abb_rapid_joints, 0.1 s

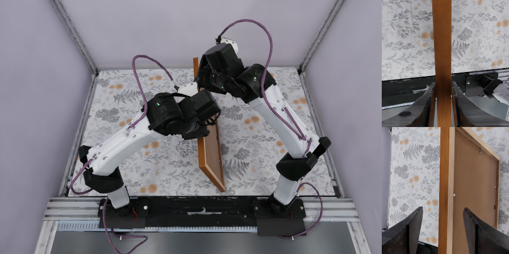R joints 44 103 129 -64 18 44, 340 -10 372, 74 31 -60, 6 -91 -40, 55. L joints -65 99 126 -90 -23 -67, 181 6 328, 53 -22 -82, 4 -96 28, 20. Camera -158 19 959, 49 2 -87, 1 -100 -2
T_ROB_R: MoveAbsJ [43.8,103.3,129.3,-64.3,18.4,43.5], vmax, fine, tool0;
T_ROB_R: g_MoveTo 54.9;
T_ROB_L: MoveAbsJ [-65.5,98.7,126.1,-89.9,-23.3,-66.7], vmax, fine, tool0;
T_ROB_L: g_MoveTo 19.7;

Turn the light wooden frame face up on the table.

T_ROB_R: g_MoveTo 55.3;
T_ROB_L: MoveAbsJ [-65.8,101.2,128.3,-90.7,-34.9,-65.3], vmax, fine, tool0;
T_ROB_L: g_MoveTo 0.0;
